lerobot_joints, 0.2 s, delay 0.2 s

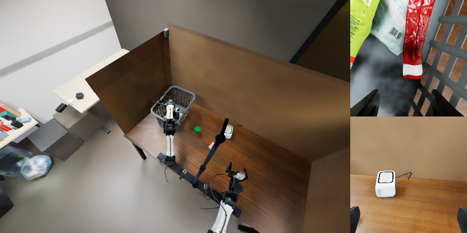R joints 4 1 1 0 -6 1, 243 -217 203, 99 17 1, 17 -99 -2, 104. L joints 35 127 113 -76 19 15, 385 458 109, 21 -26 -94, 31 -90 32, 51. Camera -250 27 1274, 46 33 -82, 58 -82 0
{"right_j1.pos": 4.3, "right_j2.pos": 0.6, "right_j3.pos": 1.5, "right_j4.pos": -0.1, "right_j5.pos": -5.7, "right_j6.pos": 1.3, "right_grip.pos": 100, "left_j1.pos": 34.9, "left_j2.pos": 127.0, "left_j3.pos": 112.8, "left_j4.pos": -75.6, "left_j5.pos": 18.8, "left_j6.pos": 14.6, "left_grip.pos": 50}

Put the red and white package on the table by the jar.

{"right_j1.pos": 4.3, "right_j2.pos": 0.6, "right_j3.pos": 1.5, "right_j4.pos": -0.1, "right_j5.pos": -5.7, "right_j6.pos": 1.3, "right_grip.pos": 100, "left_j1.pos": 34.3, "left_j2.pos": 128.7, "left_j3.pos": 111.7, "left_j4.pos": -75.2, "left_j5.pos": 19.4, "left_j6.pos": 15.0, "left_grip.pos": 49}
